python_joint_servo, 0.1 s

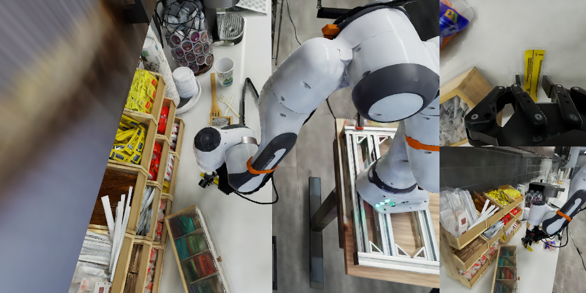R joints -1 25 3 -127 -16 158 42, 570 29 19, 9 -6 -99, 45 90 -1, 42. Camera 393 352 932, 17 -44 -88, -98 -14 -12
arm.servo_j([-0.013, 0.432, 0.058, -2.222, -0.272, 2.756, 0.738])
arm.gripper.move(0.042)

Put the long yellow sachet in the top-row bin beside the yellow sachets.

arm.servo_j([-0.002, 0.447, 0.044, -2.228, -0.293, 2.810, 0.751])
